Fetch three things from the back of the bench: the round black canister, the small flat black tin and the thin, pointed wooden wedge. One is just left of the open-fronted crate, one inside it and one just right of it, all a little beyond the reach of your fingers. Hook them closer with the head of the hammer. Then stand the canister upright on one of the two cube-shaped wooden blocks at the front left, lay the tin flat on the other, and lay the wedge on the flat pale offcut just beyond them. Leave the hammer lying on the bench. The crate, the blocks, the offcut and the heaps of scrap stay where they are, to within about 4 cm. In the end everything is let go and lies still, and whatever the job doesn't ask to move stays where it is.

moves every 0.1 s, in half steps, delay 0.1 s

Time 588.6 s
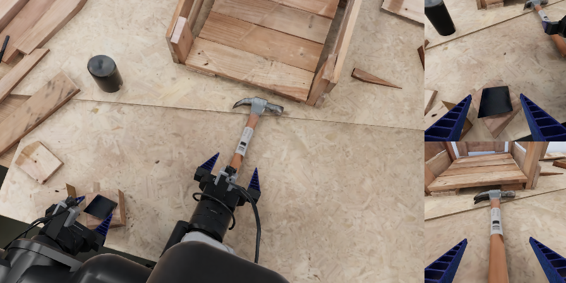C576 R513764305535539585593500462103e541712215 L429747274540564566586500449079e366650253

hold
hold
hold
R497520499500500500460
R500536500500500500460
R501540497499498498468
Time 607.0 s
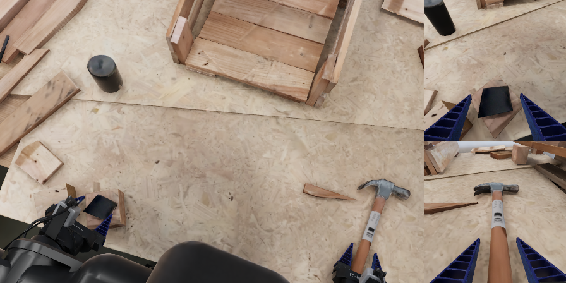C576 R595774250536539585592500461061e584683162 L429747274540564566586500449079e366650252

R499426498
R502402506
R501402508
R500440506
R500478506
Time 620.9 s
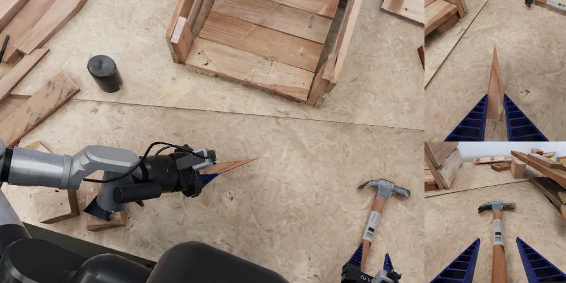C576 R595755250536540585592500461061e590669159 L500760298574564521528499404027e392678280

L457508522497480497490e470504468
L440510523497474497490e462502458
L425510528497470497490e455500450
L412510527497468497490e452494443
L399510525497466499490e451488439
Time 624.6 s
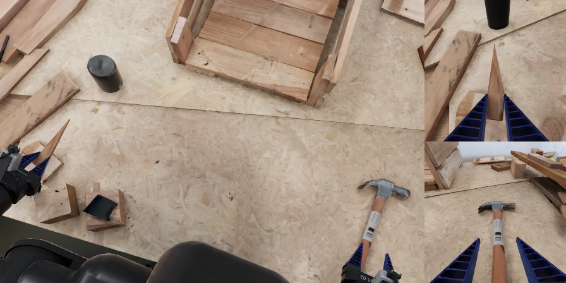C576 R595755250536540585592500461061e590669159 L386763307537560571586506450027e364653244

L451502481493506498490e500500506
L457504481491504499490e500500506
L469502483493504498490e501500504
L476502487494504500490e501500502
L485502493e501500502
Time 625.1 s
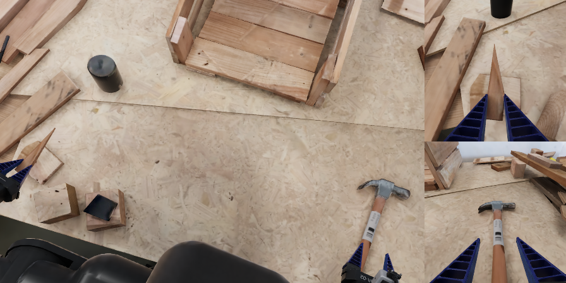C576 R595755250536540585592500461061e590669159 L376763302542563565584500446027e365653245

L493500498e501500502
hold
hold
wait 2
L500506500
L500512500
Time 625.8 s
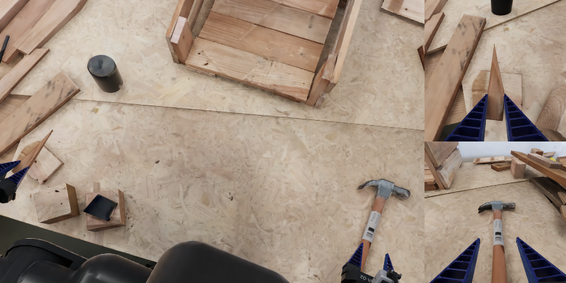C576 R595755250536540585592500461061e590669159 L375764302542564564584500446027e365654245

L500514500
L500512500
L497512499
L497512499
L497510499
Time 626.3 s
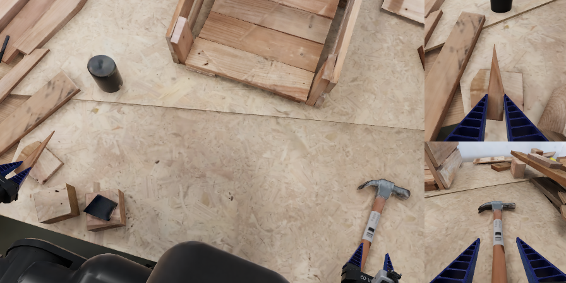C576 R595755250536540585592500461061e590669159 L375766302542564564584500446027e365656245

L499510498
L499510498
L499510498
L497512499
L497512499
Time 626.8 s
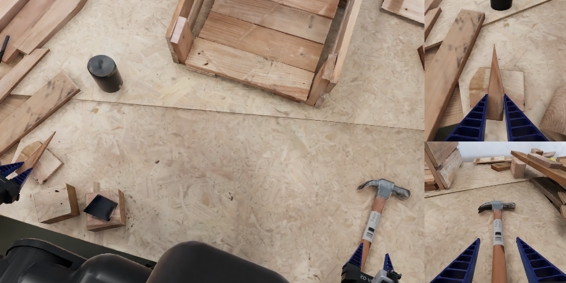C576 R595755250536540585592500461061e590669159 L375768302542564564584500446027e365659244

L500512500
L500512500
L499510498
L497506499
hold
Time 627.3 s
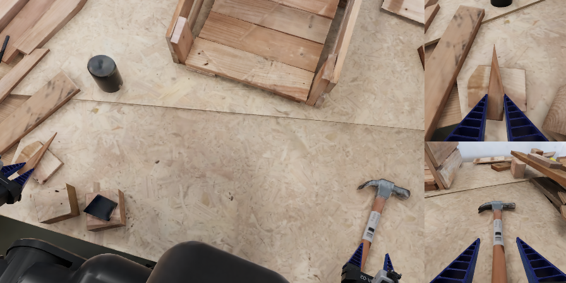C576 R595755250536540585592500461061e590669159 L375771302542564564584500446027e366661244

hold
hold
hold
L499502498500500500534
L500500500500500500534
L500500500500500500528
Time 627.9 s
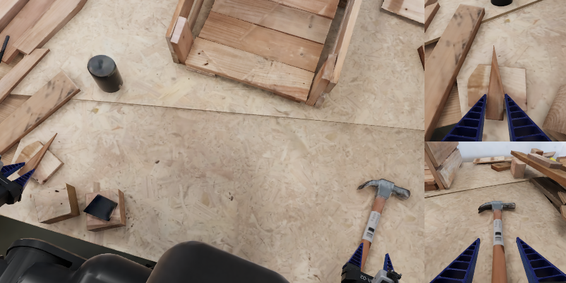C576 R595755250536540585592500461061e590669159 L375771302542564564584500446041e366662244

L500500500500500500509
hold
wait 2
L500488500
L500476500
L500470500
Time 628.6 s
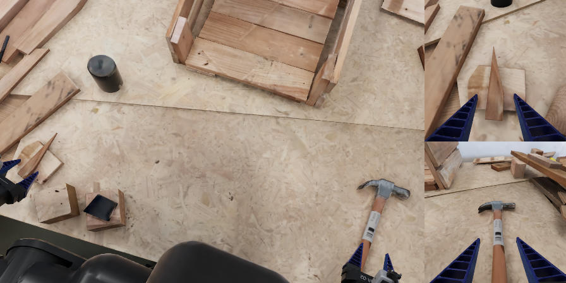C576 R595755250536540585592500461061e590669159 L375769302542564564584500446059e365660244

L501470497
L499470498
L499472498
L502472499
L501482497
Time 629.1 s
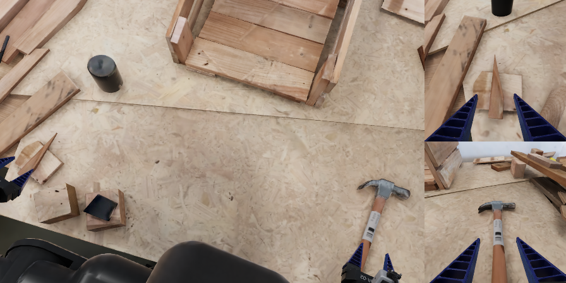C576 R595755250536540585592500461061e590669159 L374762302542564564584500446059e365652246

L501494497
hold
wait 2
L499498504e500500500
L502496516504498501500e501502502
L505494532509496501500e501504504
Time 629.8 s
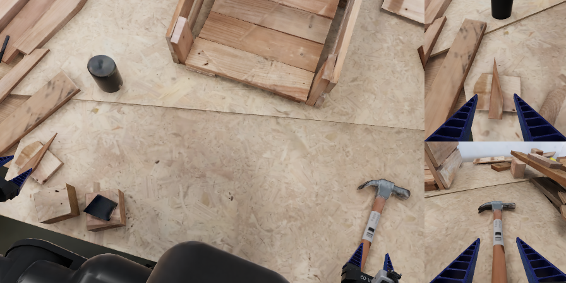C576 R595755250536540585592500461061e590669159 L374760303541564565584501446059e365650246

L513490549513494500500e503506508
L515486560515490501500e503508508
L517484568516488503500e503508509
L520480576517488500500e504510511
L523478579517488500500e505512513
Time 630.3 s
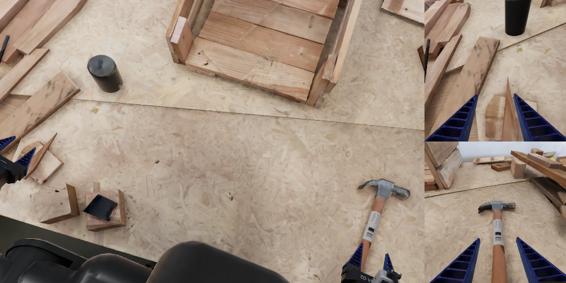C576 R595755250536540585592500461061e590669159 L377757317534556576588509454059e365652248

L523480579515486501500e505510515
L530480574513484500500e506510517
L533482571511484500500e506510517
L541484564506486498500e506510517
L546484560503488497500e507508519
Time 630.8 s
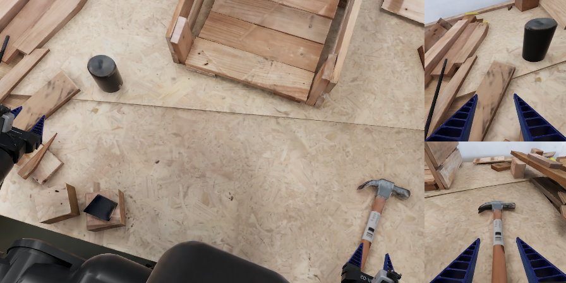C576 R595755250536540585592500461061e590669159 L382752336521547586594516468059e366654252

L553486554501492496500e507508519
L560490545497494492500e507510519
L566490536495496493500e507508519
L572490530493498492500e508508518
L574490525492500490500e508506516
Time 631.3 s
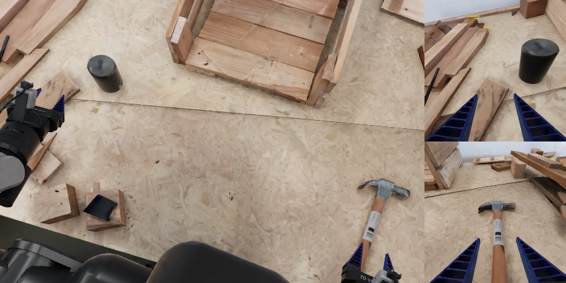C576 R595755250536540585592500461061e590669159 L395750347516549586596512475059e368656257

L575490520492504490500e508506516
L575490514493506492500e508506516
L570488512495506491500e507506514
L564488507495506491500e506504511
L550490504495506493500e505502509
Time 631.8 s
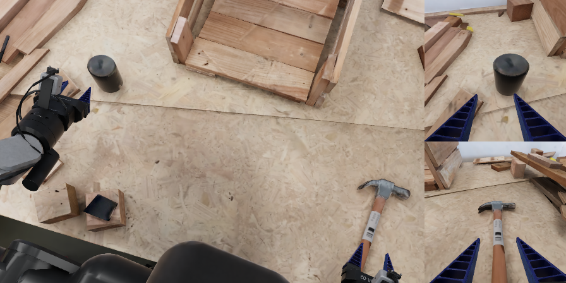C576 R595755250536540585592500461061e590669159 L412748351522553582596503472059e370657261

L539492503496504495500e503502508
L523496500e502502506
L513496502e501502502
L504498501
hold
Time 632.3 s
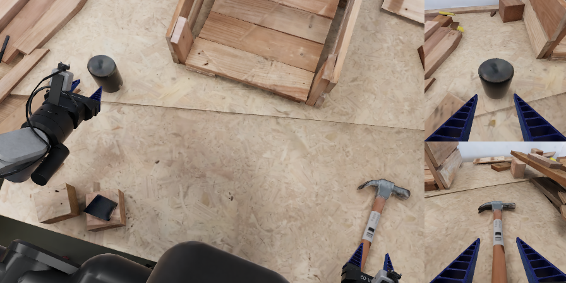C576 R595755250536540585592500461061e590669159 L418747351525555580595500470059e370658262

hold
hold
hold
L503506509500500500540
L507514519500500500540
L506520523500500500530
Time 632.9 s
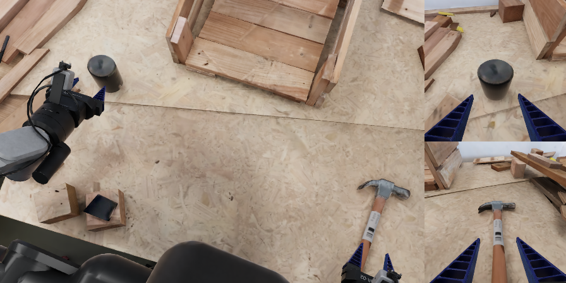C576 R595755250536540585592500461061e590669159 L419747352526555580595500470082e371659263

L505520521500500500511
L505518521
L505516520
L504512518
L503512514
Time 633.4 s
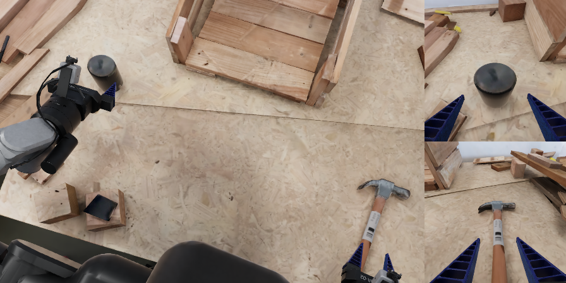C576 R595755250536540585592500461061e590669159 L421751358526555580595500470102e373665265

L503512514
L502512512
L502510512
L502510512
L503510509
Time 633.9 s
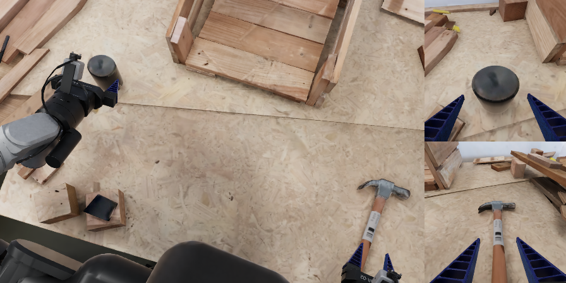C576 R595755250536540585592500461061e590669159 L422754361526554580595500470102e375668266

L503508508
L501506504
L500506506
L502508506
L503508508
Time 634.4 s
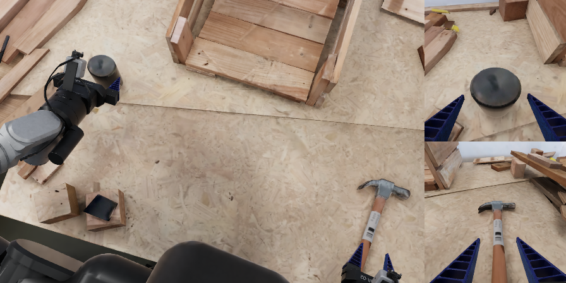C576 R595755250536540585592500461061e590669159 L422755363526554580595500470102e377670267

L502508506
L500506506
L502508506
L503508508
L503508508
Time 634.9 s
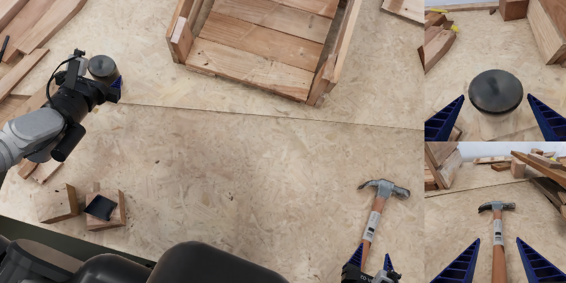C576 R595755250536540585592500461061e590669159 L423757365526554580595500470102e378671268

L501506508
L502506506
L501504502
hold
hold
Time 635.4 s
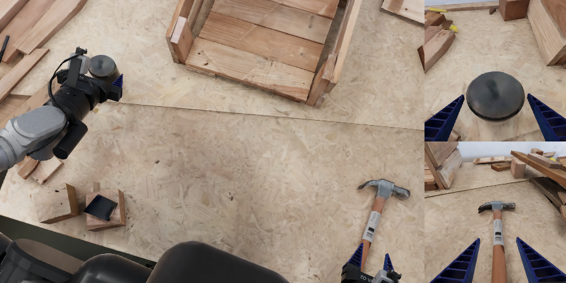C576 R595755250536540585592500461061e590669159 L423758366526554580595500470102e379673269

hold
L500502500500500500460
L500502500500500500460
L500502500500500500460
L500500500500500500460
L500500500500500500460
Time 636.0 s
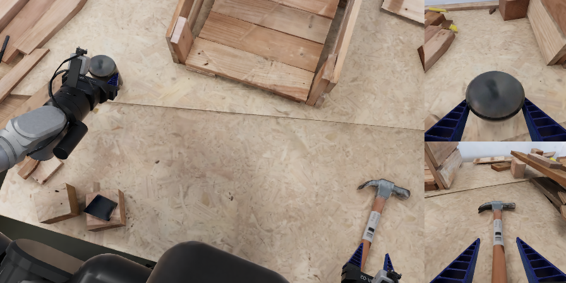C576 R595755250536540585592500461061e590669159 L423758366526555580595500470075e379673269

L500500500500500500460
L500488500
L500476500
L501472502
L503470503
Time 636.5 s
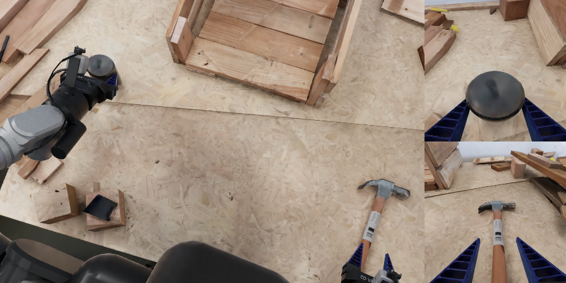C576 R595755250536540585592500461061e590669159 L423756366525555580595500470075e378670270

L503470503
L503464503
L503466503
L503466503
L503478503
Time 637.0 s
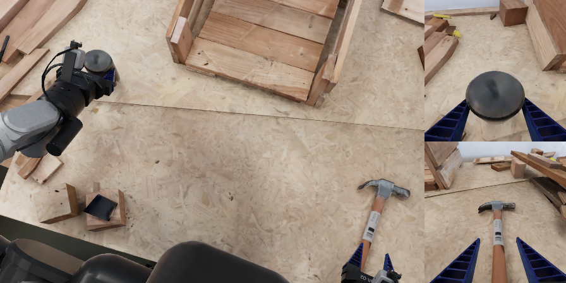C576 R595755250536540585592500461061e590669159 L423749366525555580595500470075e376664270

L503490501
L503496501
L501496502
L501496502
L501496502
L501496502
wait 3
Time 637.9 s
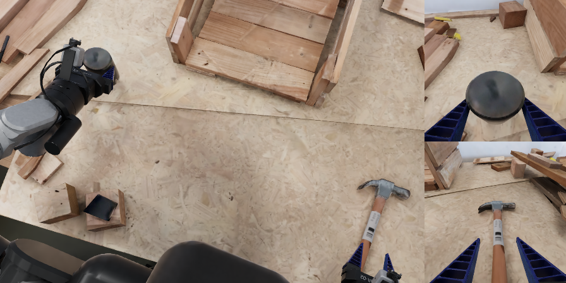C576 R595755250536540585592500461061e590669159 L423747366526555580595500470075e376662270

hold
L495502491e496498495
L482512466499498504490e488494485
L465524430497496510490e480484473
L460526398495494510490e474474462
L461516378497494510490e472466457
L472502366498496505490e472458457
